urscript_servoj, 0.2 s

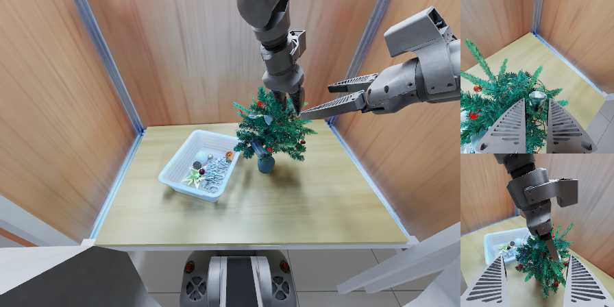R joints -98 -71 65 -143 89 -69 15, 291 -188 451, 63 52 -57, 71 -69 14, 119. L joints -57 4 127 -80 -155 40 12, 414 -169 357, 28 -40 -87, -66 -74 13, 42. Base. Head 0 44. Camera -114 27 679, 71 0 -70, 0 -100 -1
servoj([-1.7079, -1.2378, 1.1279, -2.5017, 1.5515, -1.1992, 0.2585]) # right
rq_move(2) # right
servoj([-1.0011, 0.0731, 2.2150, -1.3921, -2.7052, 0.6998, 0.2180]) # left
rq_move(165) # left
set_base([0.000, 0.000, 0.0000])
set_head([-0.0004, 0.7765])

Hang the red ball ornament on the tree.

servoj([-1.0722, 0.1311, 2.2073, -1.4330, -2.7170, 0.7622, 0.2143]) # left
rq_move(161) # left
set_head([-0.0003, 0.7738])
